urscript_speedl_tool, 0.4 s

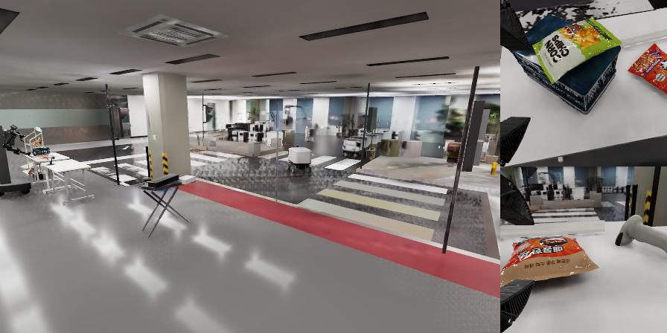R -4755 1009 5626, 66 40 64, -28 92 -29, 67. L -5258 745 6015, 39 87 30, -68 50 -54, 79. Camera 1100, 0 22 98, 100 0 0

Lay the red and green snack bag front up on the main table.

speedl(in_tool([0.004, -0.080, -0.069, 0.00, 0.00, 0.00]), a=5) # right
rq_move(66) # right
speedl(in_tool([0.000, 0.000, 0.000, 0.00, 0.00, 0.00]), a=5) # left
rq_move(32) # left
